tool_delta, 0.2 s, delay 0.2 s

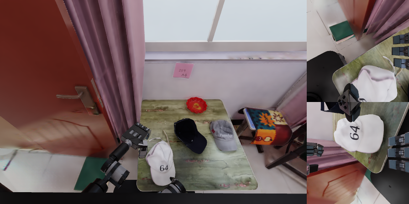R 78 963 199, -34 19 92, 61 -70 36, 103, tips -112 -46 142, -151 -162 133, -126 -183 133, -100 -202 126. L -83 861 372, -20 93 -31, -21 27 94, 114, tips -111 41 144, -162 175 127, -136 197 129, -110 216 121. Base. Camera 1088, 0 75 66, 100 0 0

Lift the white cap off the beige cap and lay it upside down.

R486489511499505497499t500500500i500500500m500500500r500500500 L486517508503507511500t500500500i500501500m501499500r500500500 B500500500
